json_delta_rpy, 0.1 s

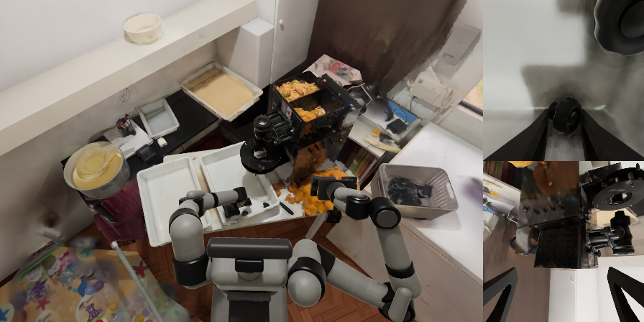R 279 -258 561, 77 -3 -63, 2 100 -2, 89. L 361 116 28, -9 24 -97, -92 -39 -1, 31. Camera -146 0 1324, 54 4 -84, 3 -100 -2

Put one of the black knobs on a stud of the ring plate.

{"left": {"position": {"x": 1.9, "y": 0.0, "z": 1.2}, "rotation": {"roll": 0.1, "pitch": -0.5, "yaw": -0.1}, "grip": 0.29}}
